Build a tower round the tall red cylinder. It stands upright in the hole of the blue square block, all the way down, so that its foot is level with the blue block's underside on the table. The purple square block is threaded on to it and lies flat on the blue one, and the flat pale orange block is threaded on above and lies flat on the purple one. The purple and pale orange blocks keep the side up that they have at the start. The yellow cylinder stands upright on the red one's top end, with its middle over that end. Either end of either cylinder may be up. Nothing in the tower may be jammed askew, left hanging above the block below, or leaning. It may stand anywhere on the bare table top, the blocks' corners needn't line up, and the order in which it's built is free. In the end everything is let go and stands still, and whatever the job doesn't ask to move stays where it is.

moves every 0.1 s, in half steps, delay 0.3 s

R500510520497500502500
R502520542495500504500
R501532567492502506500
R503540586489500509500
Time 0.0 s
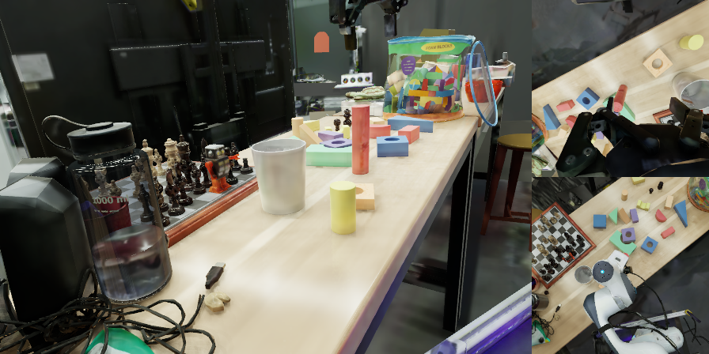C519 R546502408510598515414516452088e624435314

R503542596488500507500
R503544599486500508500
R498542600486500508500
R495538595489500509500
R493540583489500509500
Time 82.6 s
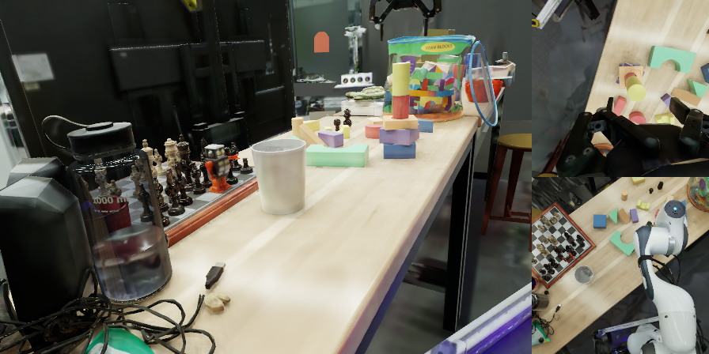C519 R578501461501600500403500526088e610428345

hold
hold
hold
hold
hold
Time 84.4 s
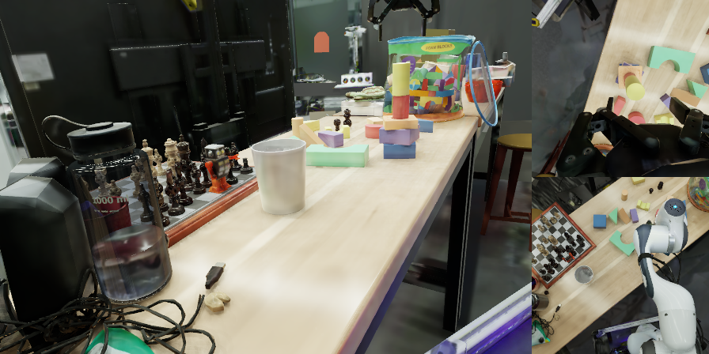C519 R578501462500600500403500525088e610428346

done
